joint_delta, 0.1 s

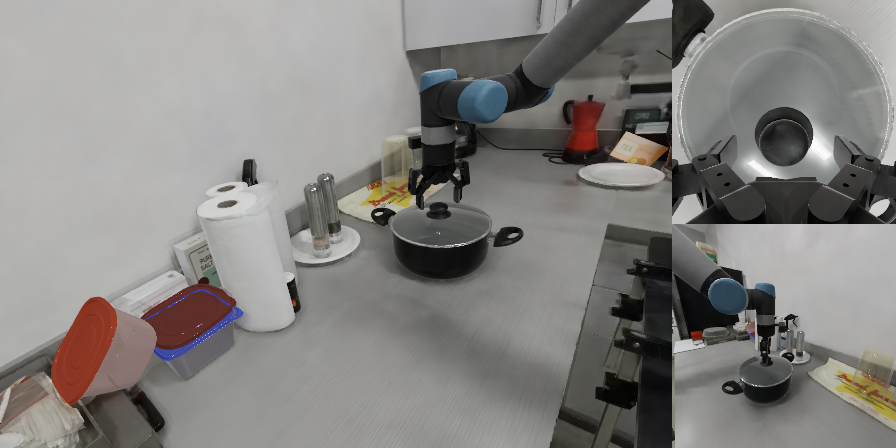R joints -207 -59 101 -131 -90 15, 603 -160 159, -1 0 -100, -67 -74 0, 85. Camera 256 592 531, 61 -66 -44, -77 -63 -13

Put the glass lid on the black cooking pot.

R500472487539500500501
